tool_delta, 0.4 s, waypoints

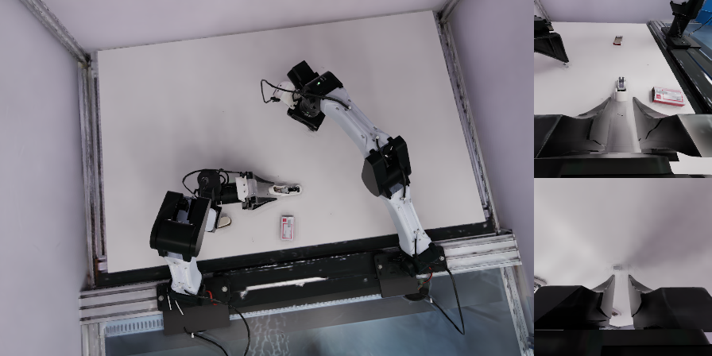R 141 1129 403, -11 99 7, 45 -1 89, 24. L 14 1115 194, 99 9 13, 14 -2 -99, 37. Camera 1163, 0 98 20, 100 0 0

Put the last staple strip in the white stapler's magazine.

R509494506502502499499 L500500500500500500501
